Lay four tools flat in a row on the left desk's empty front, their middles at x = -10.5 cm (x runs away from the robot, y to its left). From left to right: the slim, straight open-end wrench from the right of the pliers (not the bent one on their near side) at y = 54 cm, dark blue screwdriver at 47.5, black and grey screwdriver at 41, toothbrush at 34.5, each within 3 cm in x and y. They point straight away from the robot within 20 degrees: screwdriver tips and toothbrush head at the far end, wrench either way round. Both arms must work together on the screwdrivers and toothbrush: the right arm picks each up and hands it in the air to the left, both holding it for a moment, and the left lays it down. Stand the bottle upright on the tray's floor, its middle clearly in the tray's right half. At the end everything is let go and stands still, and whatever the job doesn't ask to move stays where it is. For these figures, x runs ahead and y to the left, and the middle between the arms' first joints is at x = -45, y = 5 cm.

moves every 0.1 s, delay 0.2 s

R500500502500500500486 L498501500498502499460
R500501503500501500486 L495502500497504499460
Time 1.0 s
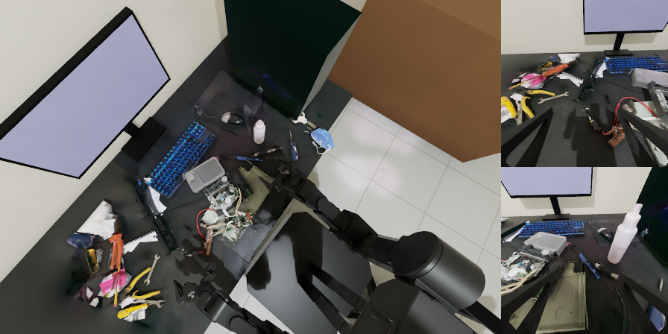C576 R514708301429538559564500577099e611719236 L440706211425536556561502579099e525718131

R500500506500502500492 L488503499494507499460
R500500508 L481504498490509499472
R499500512500503500500 L474505497486512499488
R500501515500504500500 L472508498485515498500
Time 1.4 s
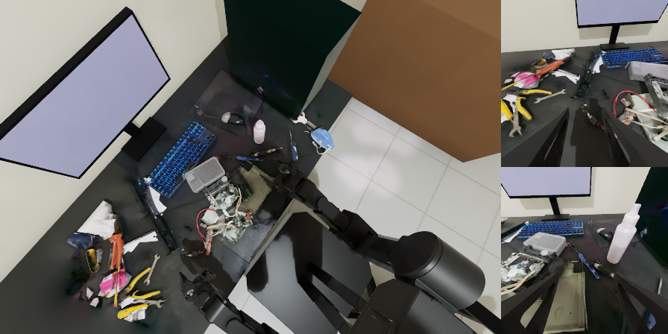C576 R514708302429538559564501577084e611719236 L440708212432542559567505574045e520717128

R500501518501504500500 L469510497483516498500
R501502520501505500500 L469512497482516497500
R501502523500506500500 L469511497482516496500
R501502524500506501500 L468512496482515496500
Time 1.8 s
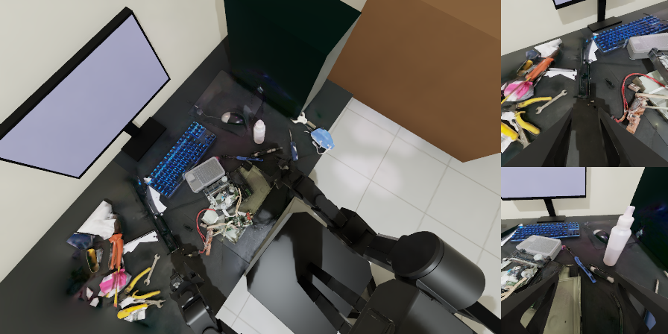C576 R514708307431537563568500574084e608719238 L433713212448559562583516554037e501709122

R500501526501506501500 L467512496482515496500
R501503527501507500500 L469513496482516496500
R501502527500506500500 L468513495483515496500
R501502526500506500500 L468513494483514495500
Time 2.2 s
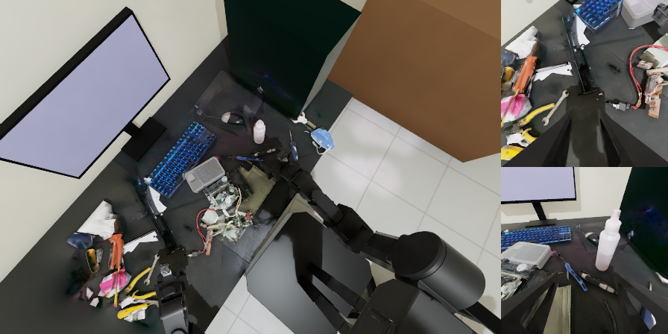C576 R515708315436535568573500568084e605719241 L424718212468576556594521525037e481698122

R501502524500506500500 L468513494482514494500
R501503522501505500500 L468512494482514494500
R501502519501504500500 L467511493483513495500
R502503517500504499500 L469513492482513495500
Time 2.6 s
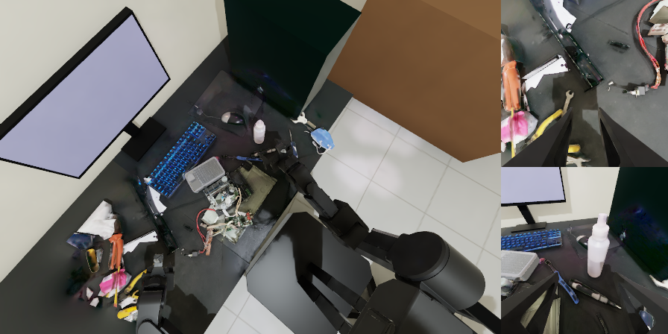C576 R514708324441534573578501563084e601718244 L415723212485590541598519494037e465684130

R502501515500504499500 L475512495485510494500
R502500514500503500500 L482509501489508494500
R502500511 L488506499492505496500
R503501509500502500500 L490504496494502497500
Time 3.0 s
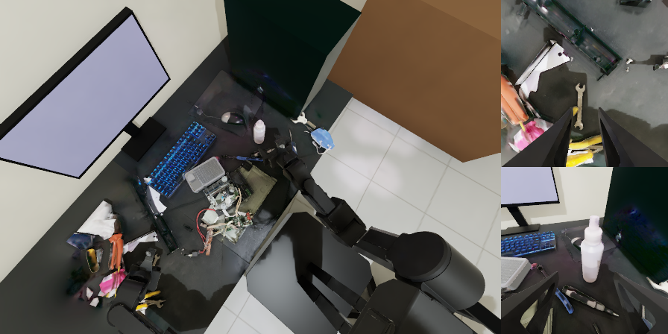C576 R514709329444534576581500559084e598718246 L405727210495598521595511471037e453669144

R502500507 L494502496497501498500
R502500506 L497499498
R502499505 L498497500
R502500504 L498496501
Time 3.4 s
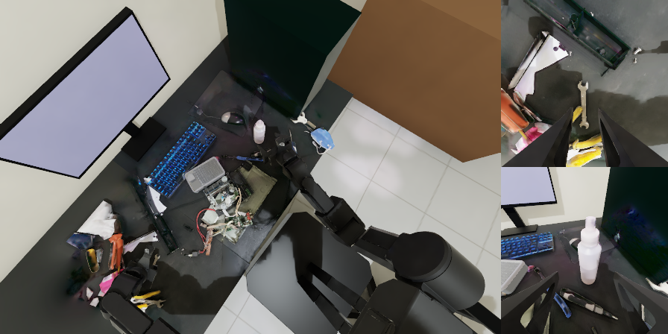C576 R514709330445534577582501558084e598717247 L402730209499599513594505465037e450661152

R502500504 L498496501
R502500504 L498496502
R502499504 L498496501
R501499503 L498497501
L500498501
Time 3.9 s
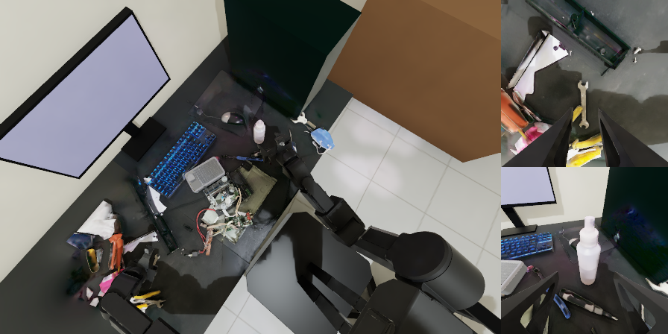C576 R515709331446534577582501558084e597717247 L402729208499599513594505466037e450660153

hold
hold
hold
hold
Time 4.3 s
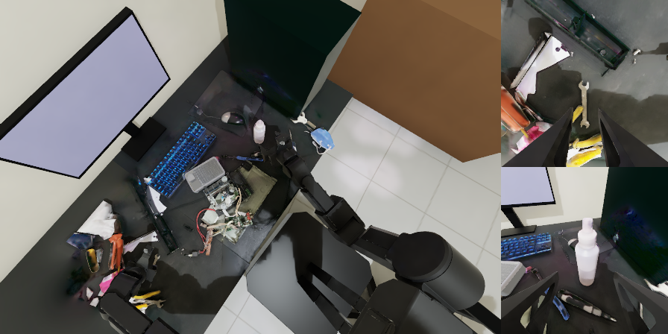C576 R515709332446534577582500557084e597717248 L402729209500599514594505466037e450660153

R499501502 L500504500
R497502504 L500507500
R494504509 L500514498
R492505513 L500518500
R490508518 L502520502499499500500
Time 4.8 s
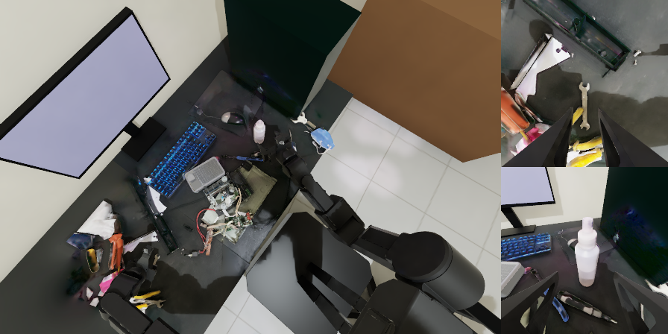C576 R514709333446534577582500557084e597717249 L402730209500599515594506466037e450660153

R488510520 L501520502
R489511518 L501518500
R490510515 L502516497
R493508510 L499507499
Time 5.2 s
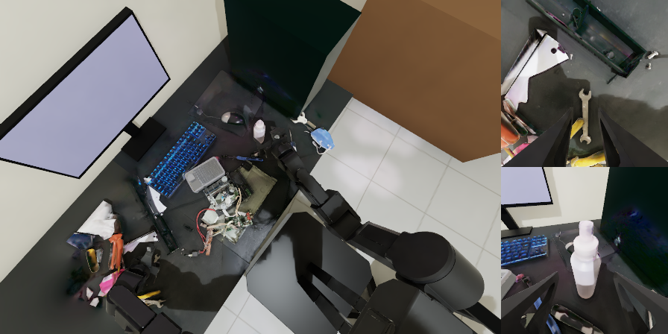C576 R510711340446533578582500557084e593715253 L402737210499599516594506467037e450660156

R495506507 L498502499
R498503503 L499502499
R499502501
hold
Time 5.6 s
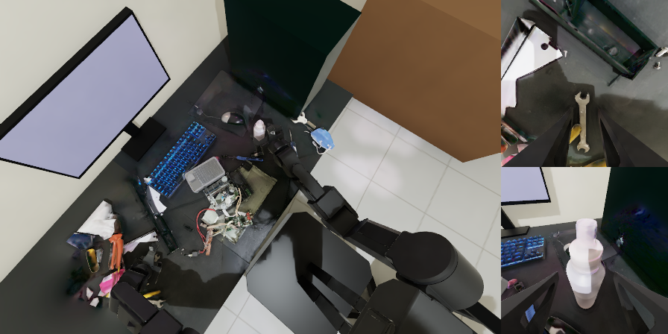C576 R508714343446534577582500557084e591714256 L402740210500599516594505467037e450660159

hold
hold
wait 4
R500500500500500499460 L500501499499500500462
R500500500500500499460 L500501499499500500462
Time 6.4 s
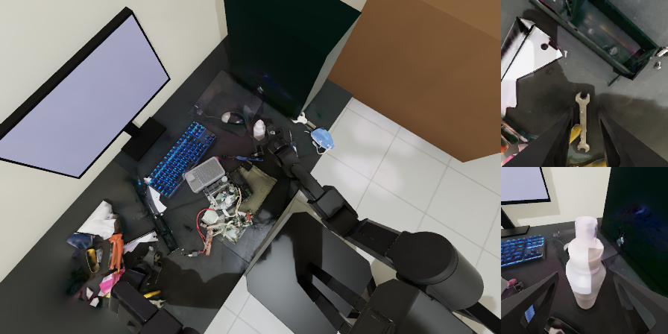C576 R508714344446534577582500557084e591714257 L402740210500599515594506467038e450660159

R500499500501500500460 L500501500500500500476
R500500500500500500460 L500501500500500500489
R500501499500500499460 L501501500500500500489
R500500499500500499460 L501500499500500500489
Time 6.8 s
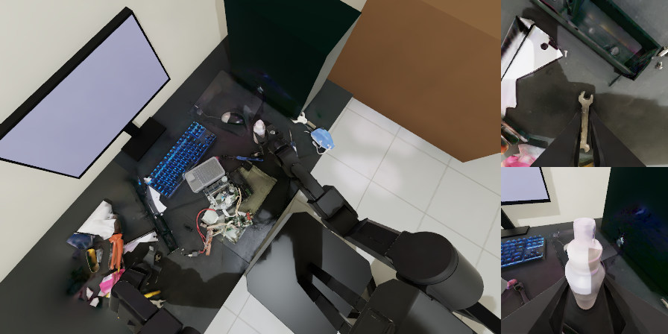C576 R508714344446534577582500557046e590714257 L402740210499599515594506467011e450659160

R500500499500500500460
hold
L502501501
R500497499 L501496501
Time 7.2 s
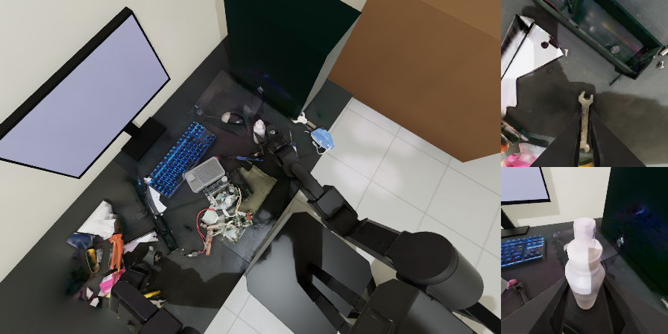C576 R508714344446534577582500557045e590714257 L402740210499599514594506467011e450659160

R500494499 L501491500
R500486498 L500481497500499500490
R500477497 L499474494
R500465491502499501490 L500472487501494501490
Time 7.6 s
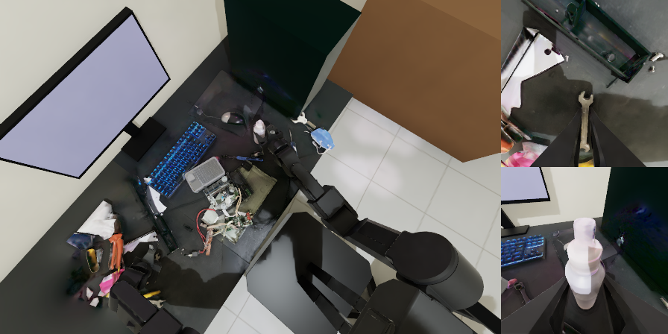C576 R508714343447536577582500557045e590714257 L403737211500599514594505467011e451661158

R498457485503498502490 L503473483501489501490
R497456473504496503490 L506483474502484501490
R497462463503494503490 L508489468501480501490e517527451
R498474450503491502490 L510493462500477502490e518519446
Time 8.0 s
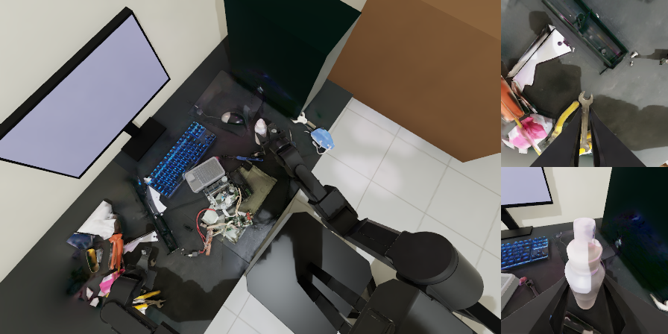C576 R509704340446537576582500558045e591714256 L404727206499599514598504480011e453668146

R497483442502488502490 L510495456498477503490
R496490435500486502490 L514495459500477502490
R497490435500485503490 L514495462500477502490
R498493438500485503490 L513493463500477502490e516496454
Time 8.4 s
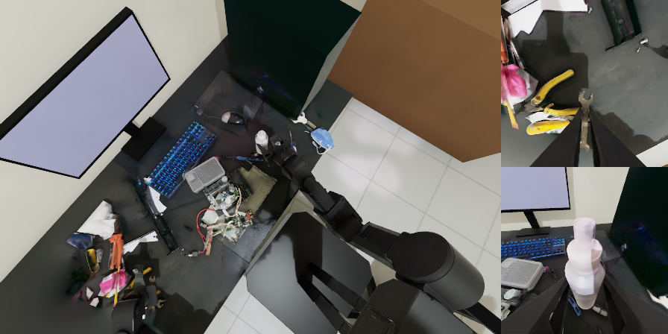C576 R509697323438536570574497567045e596716251 L407725191494599512598504517011e460676127

R498496441500486503490 L512492462500476502490e513488454
R499504450499489503490 L511493455496478503490
R498509456499490503490 L516497461499477501490
R498516468499493502490 L517503465500481500490e516491466
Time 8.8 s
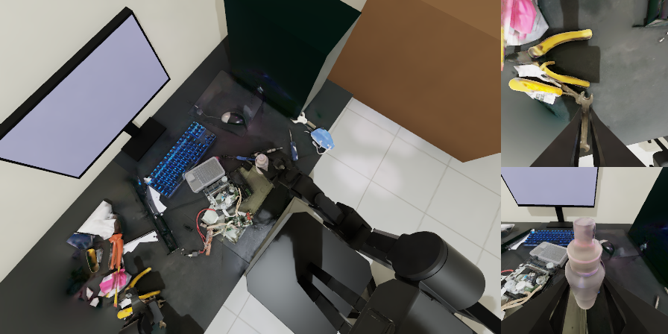C576 R508697302426535557560497580045e605718243 L411723175489599509585505553011e468677110

R498519475499496502490 L514507464500484501490e512482466
R499522484 L509512460497490501490
R498526488 L511521467498494500490
R498525493 L511527478499497499490
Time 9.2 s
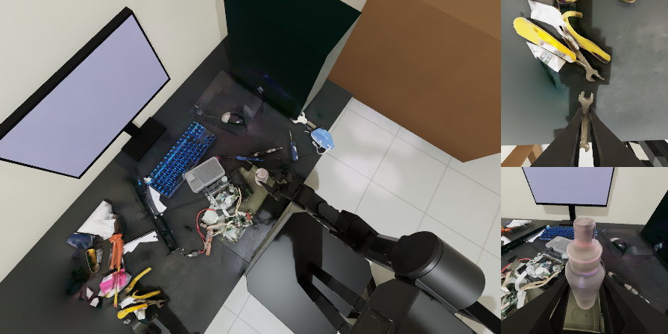C576 R508702291420533551553498585045e611719237 L416725160486599506566505575011e474675098

R498519494 L509528482e503491489
R498514494 L503522489e497490495
R498511494 L501519486496500499490
R498508495 L499514492
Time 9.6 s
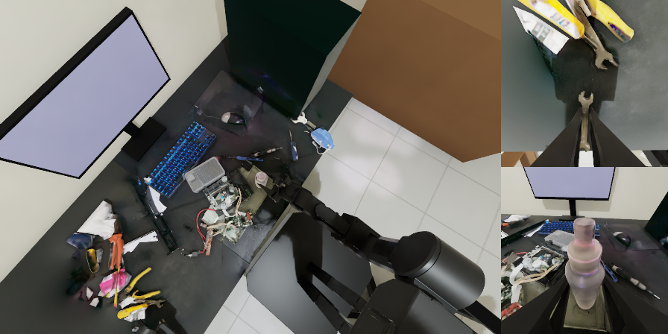C576 R508710291420534550553498585045e613719234 L420734154486599507564503576011e477673092

R498506495 L501512495
R498503494 L501508496
R498502494 L502506497e498497500
R498502494 L502504498e498496500
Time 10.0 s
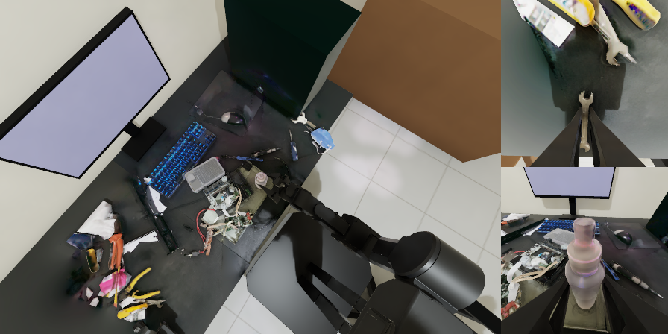C576 R508712291420534550553498585045e614719234 L419738152486599506564505577011e477672092

R497502494 L502503498
R498501495 L498499497
R499500498 L498499497
L498499497
